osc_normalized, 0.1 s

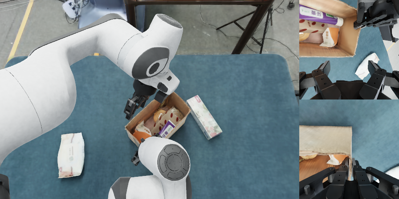R 378 12 150, 25 24 -94, -75 66 -3, 5. L 487 43 226, -39 28 -88, -76 44 48, 75. Camera 249 -23 888, 39 3 -92, 6 -100 -1

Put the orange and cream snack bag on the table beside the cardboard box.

[0.000, 0.000, 0.000, 0.000, 0.000, 0.000, 1.00, 0.009, -0.103, -0.058, 0.013, -0.042, -0.033, -0.77]
